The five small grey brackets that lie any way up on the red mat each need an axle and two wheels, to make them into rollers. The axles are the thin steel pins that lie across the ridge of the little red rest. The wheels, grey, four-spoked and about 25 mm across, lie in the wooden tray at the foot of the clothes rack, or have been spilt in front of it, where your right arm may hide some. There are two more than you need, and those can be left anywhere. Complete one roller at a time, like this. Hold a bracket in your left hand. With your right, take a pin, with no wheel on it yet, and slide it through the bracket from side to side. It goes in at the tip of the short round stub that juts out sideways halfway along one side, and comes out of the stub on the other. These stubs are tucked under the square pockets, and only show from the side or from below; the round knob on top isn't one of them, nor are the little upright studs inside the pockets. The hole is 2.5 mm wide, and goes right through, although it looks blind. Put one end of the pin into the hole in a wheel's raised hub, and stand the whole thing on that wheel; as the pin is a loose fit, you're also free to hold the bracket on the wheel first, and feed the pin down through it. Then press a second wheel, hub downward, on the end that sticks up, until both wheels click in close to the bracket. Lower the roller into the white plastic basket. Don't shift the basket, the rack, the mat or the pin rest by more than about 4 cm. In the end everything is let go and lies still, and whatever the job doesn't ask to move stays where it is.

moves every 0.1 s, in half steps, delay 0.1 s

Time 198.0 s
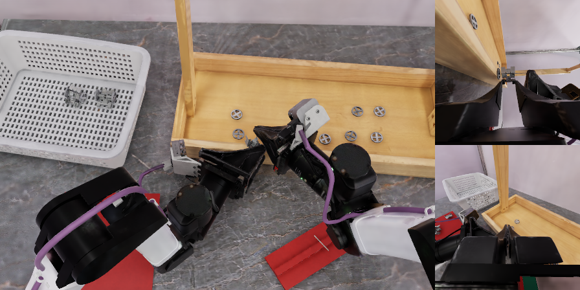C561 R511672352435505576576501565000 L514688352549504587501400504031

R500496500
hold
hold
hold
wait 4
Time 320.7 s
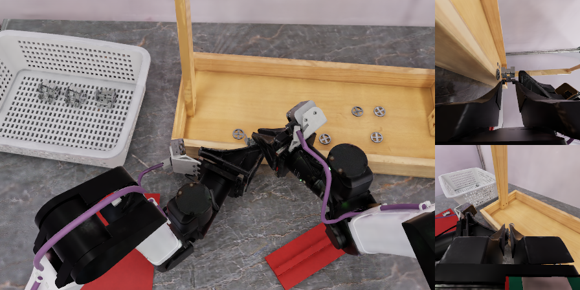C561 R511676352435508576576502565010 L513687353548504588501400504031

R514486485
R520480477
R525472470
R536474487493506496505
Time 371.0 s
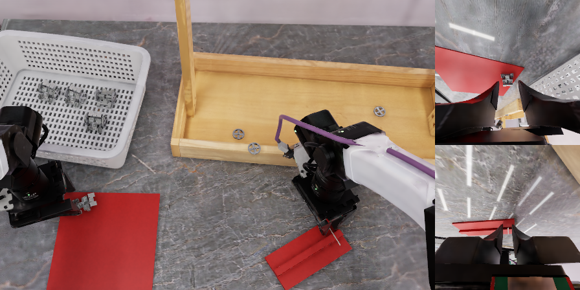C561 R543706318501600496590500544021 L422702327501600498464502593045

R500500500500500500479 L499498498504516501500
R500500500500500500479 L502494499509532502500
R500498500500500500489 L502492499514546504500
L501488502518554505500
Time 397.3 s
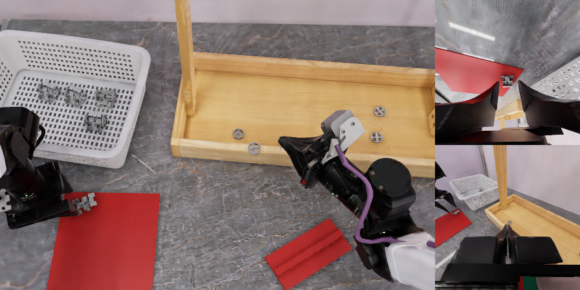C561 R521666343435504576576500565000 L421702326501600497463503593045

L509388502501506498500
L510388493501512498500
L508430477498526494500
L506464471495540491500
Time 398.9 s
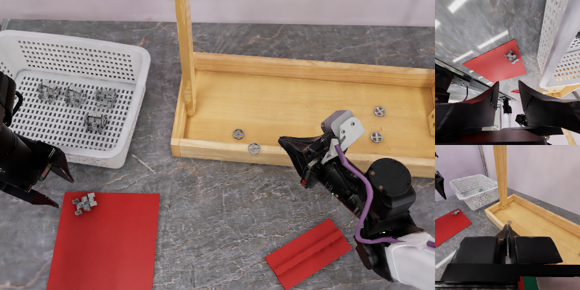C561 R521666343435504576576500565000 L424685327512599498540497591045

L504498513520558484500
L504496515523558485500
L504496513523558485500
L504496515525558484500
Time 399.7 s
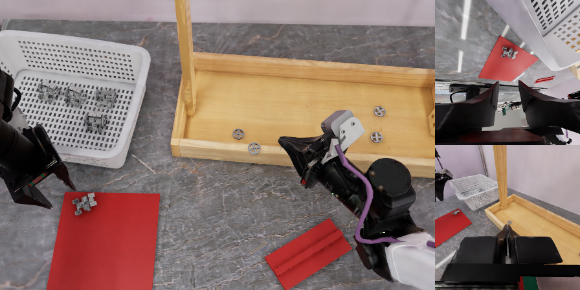C561 R521666343435504576576500565000 L426684328521598501580482557045

L505496517529556485500
L505496517529556485500
L505496517531556485500
L507496517531556485500
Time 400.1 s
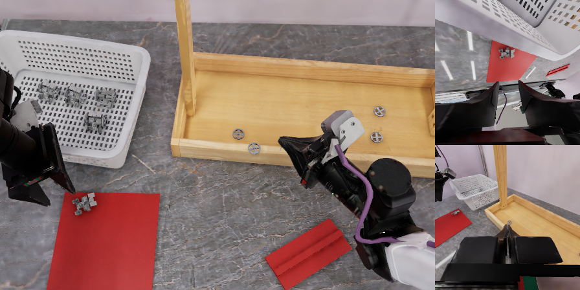C561 R521666343435504576576500565000 L427684328525597503591475533045

L507496517533556484500
L506496515533556486500
L508496514533556486500
L508496512535556485500
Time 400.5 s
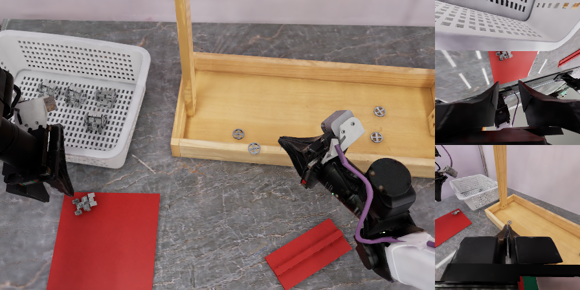C561 R521666343435504576576500565000 L427684329530595505595470503045

L509496510535556485500
L510494507537556485500
L512492507537556485500
L512492507540556486500
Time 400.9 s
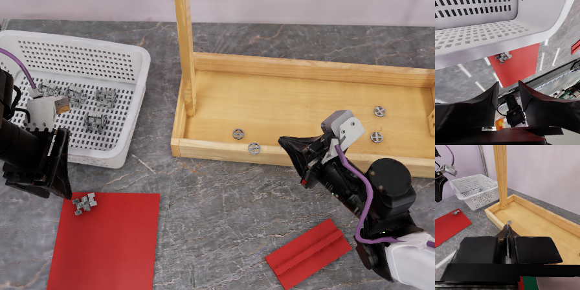C561 R521666343435504576576500565000 L428684329534594507592468479045

L513492509540556486500
L513494509540556486500
L514492511540556486500
L513494509540554486500
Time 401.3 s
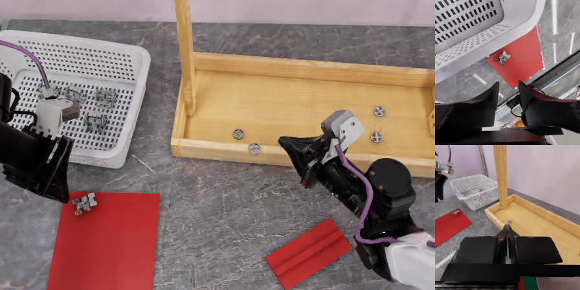C561 R521666343435504576576500565000 L429683328538592509583471453045

L513494509542554486500
L513492509542554486500
L514492511544552485500
L514492511544552487500
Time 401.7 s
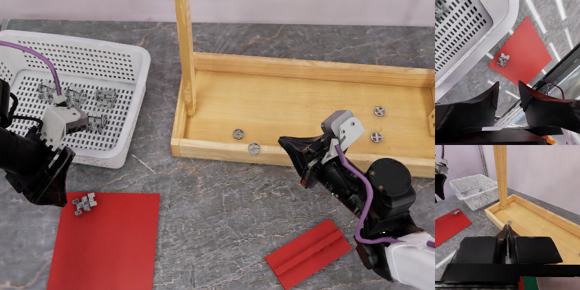C561 R521666343435504576576500565000 L429683327542590511568477430045

L514494511544552487500
L514494511544552487500
L516516512542546486500
L518538511538538487500
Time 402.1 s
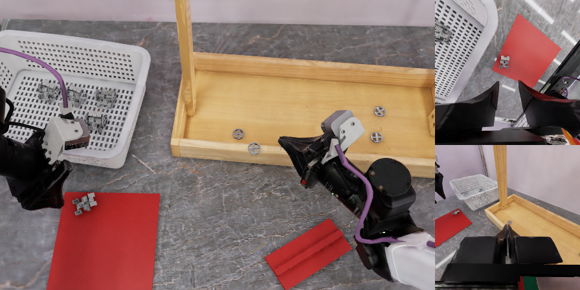C561 R521666343435504576576500565000 L429683327546588514549487414045

L518534511530526487500
L517532516523516487500
L517526524521510487500
L518530520517506487500
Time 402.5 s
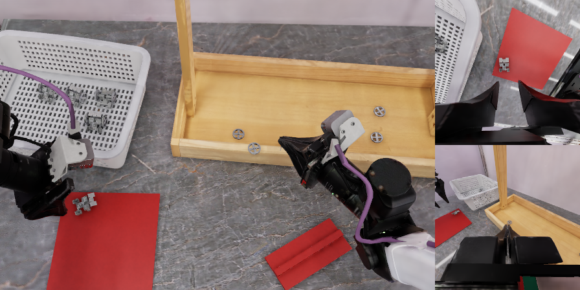C561 R521666343435504576576500565000 L430690325548586514539494408045

L518532513513504486500
L518530513511504486500
L520526511509504487500
L519524509508504485500
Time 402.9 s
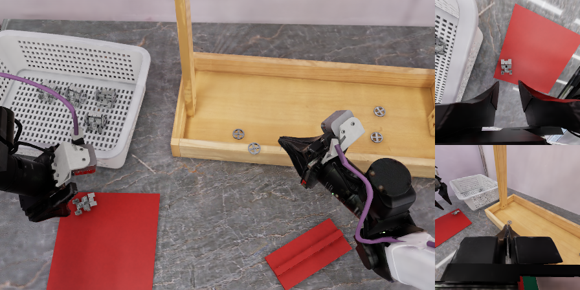C561 R521666343435504576576500565000 L430694326548586517538497408045

L519522507508504485500
L519522507508504485500
L520522505506504486500
L521514506506504486500
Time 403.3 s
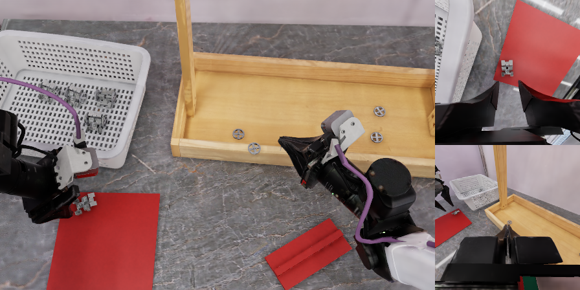C561 R521666343435504576576500565000 L430697327549586517538497407045

L520508505506504486500
L520504505506504486500
L520504503506502486500
L519504501506502486500
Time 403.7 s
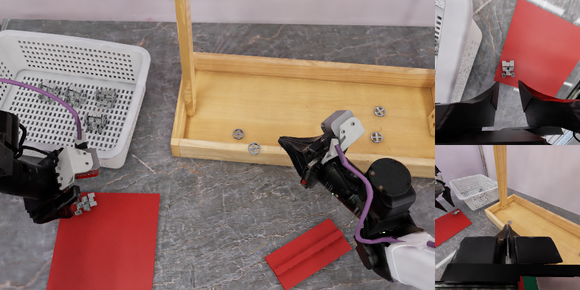C561 R521666343435504576576500565000 L430698327549586517538498407045

L519504501504502486500
L517500501505504488500
L514496504505502490500
L509498504504502493500
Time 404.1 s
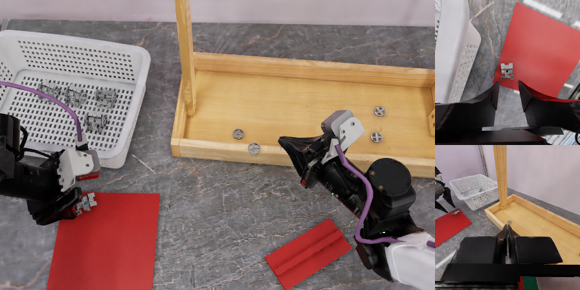C561 R521666343435504576576500565000 L432699327552584518537497407045

L504500499
hold
hold
L496500499
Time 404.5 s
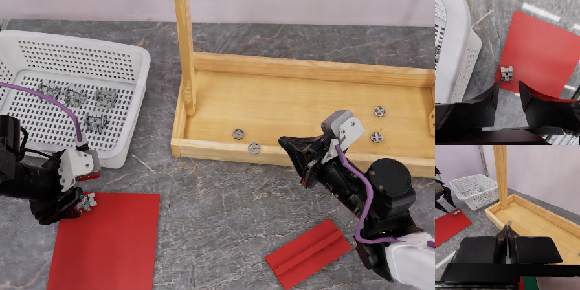C561 R521666343435504576576500565000 L433699327555582519536498407045

L496500499
hold
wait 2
L498452499
L496404499
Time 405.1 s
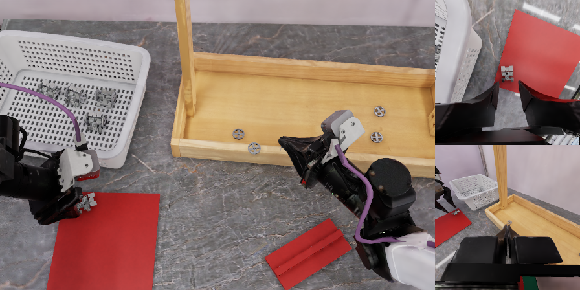C561 R521666343435504576576500565000 L433699327555582519536497407045

L494358500
L492330502
L494350487496498501500
L498376473485496500500
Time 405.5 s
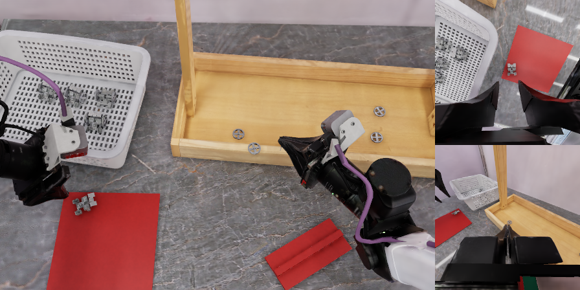C561 R521666343435504576576500565000 L432679331554581523536502407045

L501422466472482498500
L501452468464470498500
L500484473456458498500
L498498480454452501500
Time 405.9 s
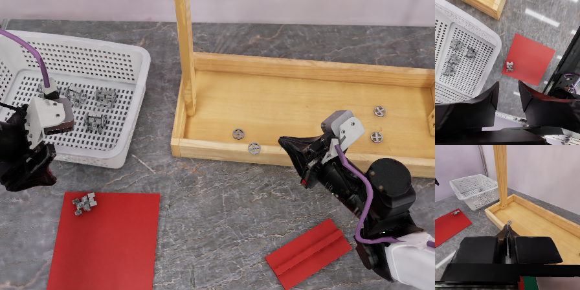C561 R521666343435504576576500565000 L432665330554581522542496409045

L494502487455450503500
L493498492458448506500
L494496495460448507500
L495496497462446507500
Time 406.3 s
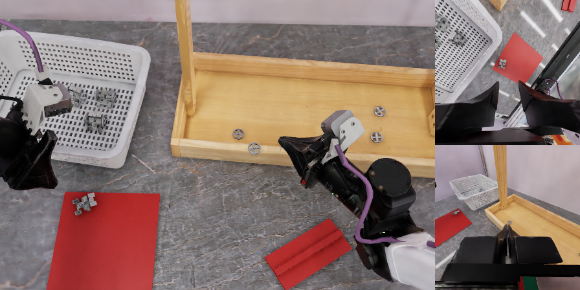C561 R521666343435504576576500565000 L431666329551584517561478424045

L495498497463446509500
L495498497463446509500
L495498497465446508500
L495498497465446510500
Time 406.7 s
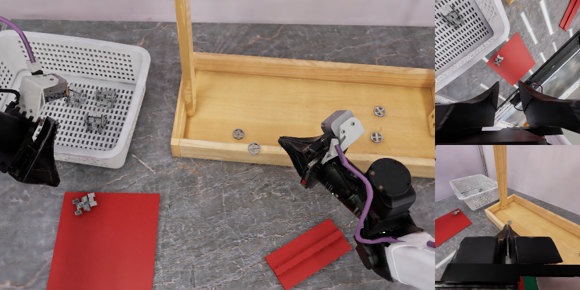C561 R521666343435504576576500565000 L431666330547587514577468445045

L493496498465444510500
L494496500468444511500
L494496502468444511500
L494498502468444511500
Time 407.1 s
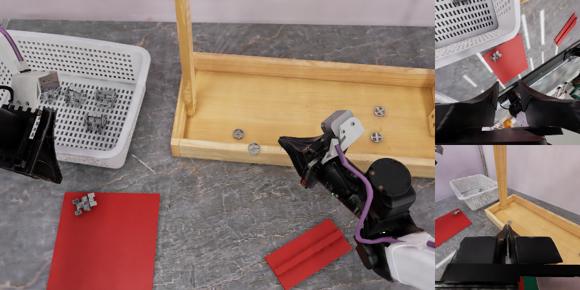C561 R521666343435504576576500565000 L430667330543590512588462471045

L494498502470444511500
L494498502470444513500
L494496500470442513500
L492496502472442512500
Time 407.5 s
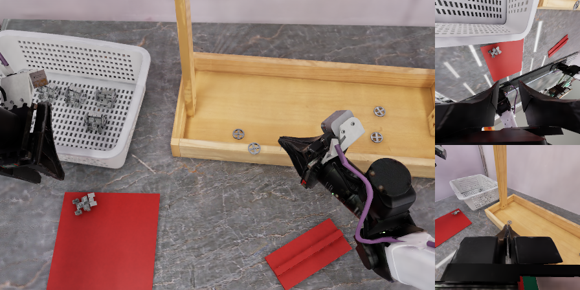C561 R521666343435504576576500565000 L429667330538592510592462499045

L492498502473442514500
L492498502473442514500
L492498502473442514500
L491498505475442516500
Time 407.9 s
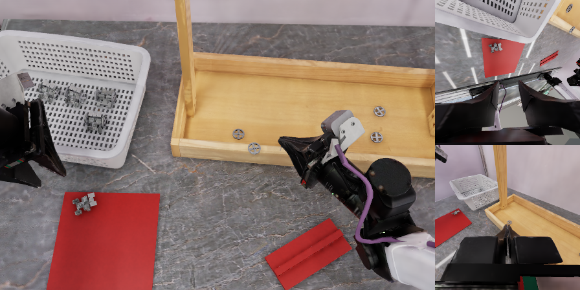C561 R521666343435504576576500565000 L428668330534594507590465527045

L491498505475440516500
L489498505478440517500
L489498505478440517500
L488498503478440517500
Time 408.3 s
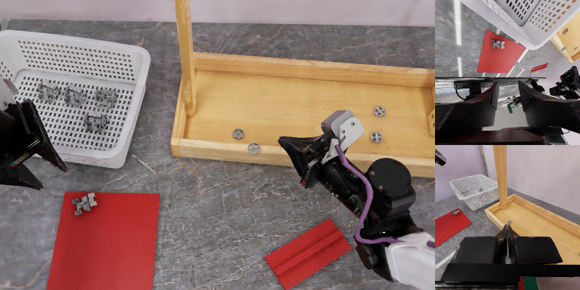C561 R521666343435504576576500565000 L427668330530595505580472553045

L490498503478440517500
L490498503480440518500
L488498501480438518500
L490498501483438520500
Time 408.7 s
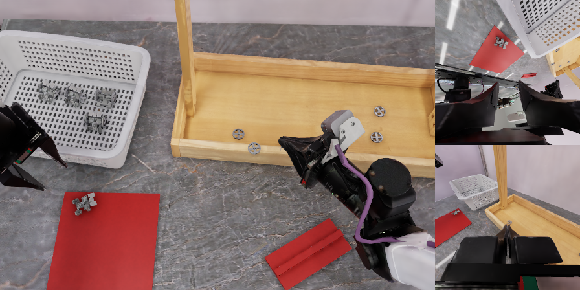C561 R521666343435504576576500565000 L426669330525597503561482577045

L489496499483438520500
L491496496483440520500
L490496495485440519500
L490494493485438521500
